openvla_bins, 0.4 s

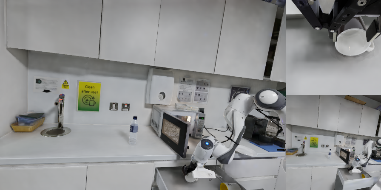R 340 559 974, -7 83 55, 100 6 4, 56. Camera 509, 11 -99 -11

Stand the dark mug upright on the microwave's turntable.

136 126 141 117 135 137 255
